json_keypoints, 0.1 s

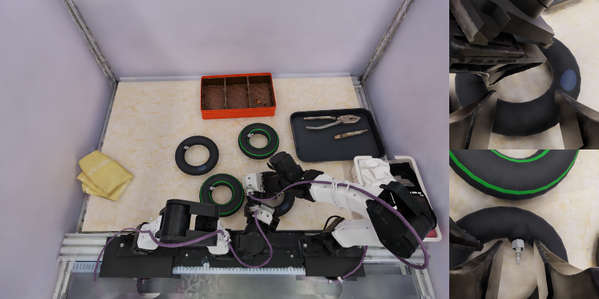R 187 -73 52, 12 69 -72, 96 10 26, 34. L 125 -100 54, 88 -47 -10, -47 -88 2, 65. Camera -160 10 979, 48 4 -88, 1 -100 -4
{"right": {"points": [172.8, -155.8, 137.7, 161.6, -75.8, 44.9, 213.3, -70.7, 58.7]}, "left": {"points": [20.0, -43.8, 65.6, 105.6, -137.4, 54.7, 145.4, -62.1, 53.2]}}

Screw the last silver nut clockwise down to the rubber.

{"right": {"points": [172.5, -155.6, 137.8, 177.8, -74.2, 49.2, 197.1, -72.3, 54.4]}, "left": {"points": [18.9, -29.6, 45.2, 102.0, -123.7, 24.0, 143.7, -49.7, 30.2]}}
